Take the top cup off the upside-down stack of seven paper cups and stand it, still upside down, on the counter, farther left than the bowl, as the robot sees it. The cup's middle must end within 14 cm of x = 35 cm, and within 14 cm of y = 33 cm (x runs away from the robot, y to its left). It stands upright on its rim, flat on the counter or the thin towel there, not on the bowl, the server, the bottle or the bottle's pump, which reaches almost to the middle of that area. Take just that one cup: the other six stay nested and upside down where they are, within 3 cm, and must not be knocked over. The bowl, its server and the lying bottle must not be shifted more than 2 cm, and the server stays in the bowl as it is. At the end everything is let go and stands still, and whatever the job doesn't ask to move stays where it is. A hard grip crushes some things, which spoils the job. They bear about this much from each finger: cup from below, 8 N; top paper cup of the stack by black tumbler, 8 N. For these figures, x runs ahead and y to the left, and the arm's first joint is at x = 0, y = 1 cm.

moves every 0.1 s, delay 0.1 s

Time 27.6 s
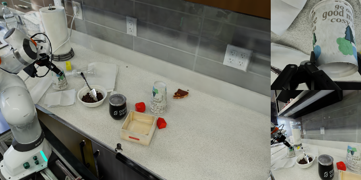C538 R392700544540584536431501573064e350577431

hold
R499501500501499501526
R500501500501499500526
R499496498501500500524
R499492495500500500515
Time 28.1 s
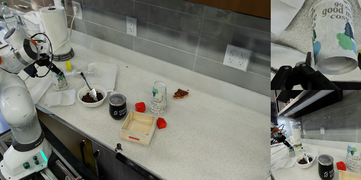C538 R392700545539584537431500572079e351577431

R495479491500500500506
R491468487
R488459483
R487453480
R489456481
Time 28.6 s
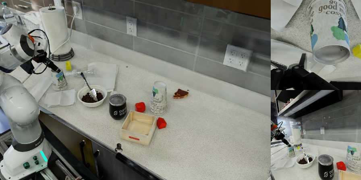C538 R389692543537585538431498573090e353577423

R491460482
R496473486
R499484488
R500492490
R501496491
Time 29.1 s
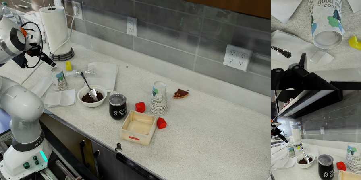C538 R386682541540583539431498573090e353579410

R500498491497499501500
R500498491497499501500
R499498493
R499498495
R500499497
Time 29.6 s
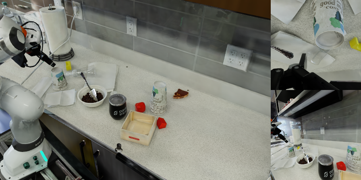C538 R386681539539584537431499572090e353579409

R501499498
hold
hold
hold
hold
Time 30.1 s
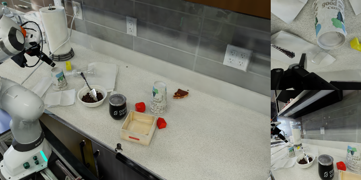C538 R386681538539584537431500572090e352580407

hold
hold
hold
hold
hold
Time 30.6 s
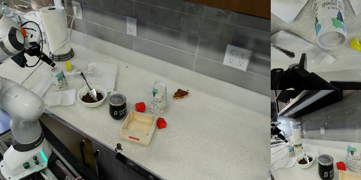C538 R386681538539584537431500572090e353580407

hold
hold
hold
hold
hold
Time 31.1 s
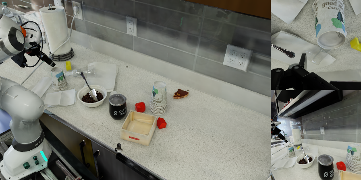C538 R386681538539584537431500572090e353580407

done
